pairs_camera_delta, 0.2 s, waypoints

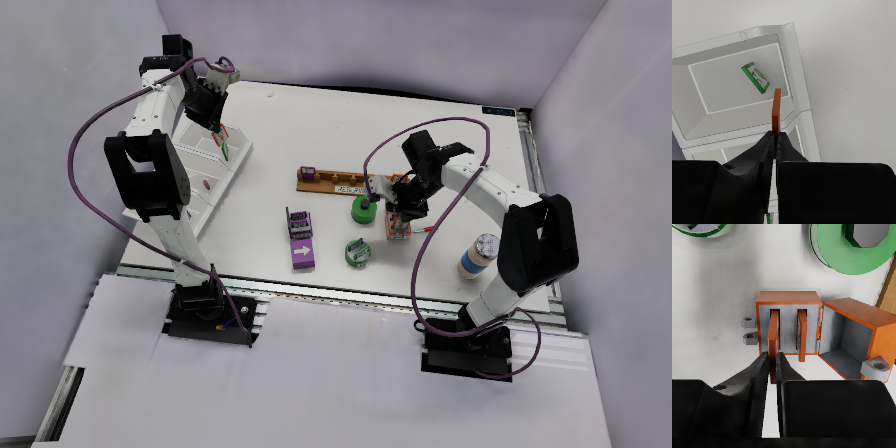R 169 -16 917, -39 45 80, -5 -88 47, 5. L -311 -253 939, 22 4 97, 84 51 -21, 5. Camera 891, 2 -47 -88

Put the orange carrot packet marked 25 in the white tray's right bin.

R: position x=-1 y=-1 z=-1 rotation rx=+0.1 ry=+0.1 rz=+0.1 grip=-5 | L: position x=-56 y=-37 z=+26 rotation rx=+4.9 ry=-1.5 rz=-11.4 grip=-5
